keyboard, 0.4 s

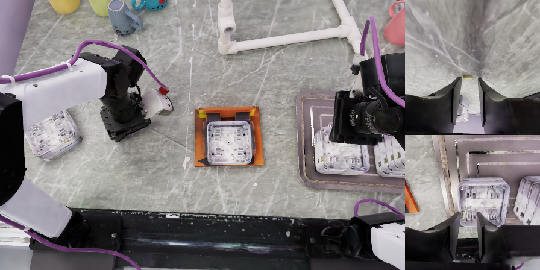R 286 604 214, 4 93 37, 100 0 -9, 30. L -228 687 255, -4 100 -3, 42 -1 -91, 30. Camera 706, -2 94 34, 100 2 0

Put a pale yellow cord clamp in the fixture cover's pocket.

L> f1
